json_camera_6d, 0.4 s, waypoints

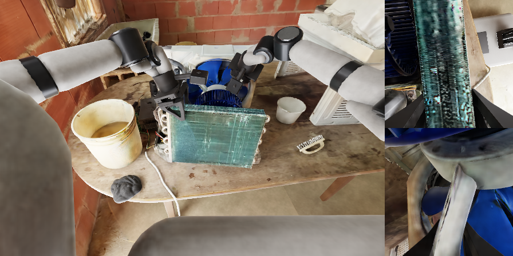R 174 -179 708, -3 28 96, -86 -49 11, 22. L -27 -46 561, 39 74 55, -18 65 -74, 44. Base. Camera 612, -2 -70 -71
{"right": {"position": [0.174, -0.179, 0.708], "rotation": [-0.503, 0.827, -0.253, -0.864, -0.491, 0.113], "gripper": 0.022}, "left": {"position": [-0.027, -0.046, 0.561], "rotation": [0.905, -0.188, -0.382, -0.177, 0.649, -0.740], "gripper": 0.044}, "base": [0.000, 0.000, 0.000]}

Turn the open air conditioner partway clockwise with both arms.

{"right": {"position": [0.206, -0.171, 0.708], "rotation": [-0.509, 0.826, -0.241, -0.860, -0.478, 0.179], "gripper": 0.000}, "left": {"position": [-0.041, -0.075, 0.562], "rotation": [0.917, -0.169, -0.361, -0.143, 0.705, -0.695], "gripper": 0.000}, "base": [-0.001, 0.021, -0.028]}
